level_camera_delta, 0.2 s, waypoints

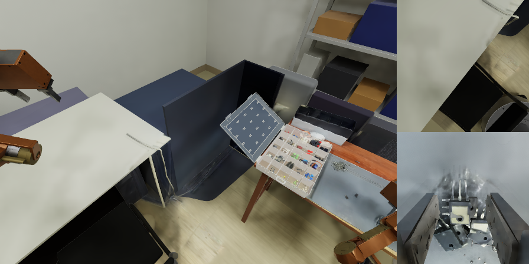R 699 691 245, 17 99 -2, 31 -7 -95, 27. L -454 320 449, 3 94 34, 100 -2 -2, 84. Base. Camera 728, 0 72 70, 100 0 0

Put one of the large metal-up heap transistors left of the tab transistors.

R500503499499500494501 L500500500500500500500 B500500500
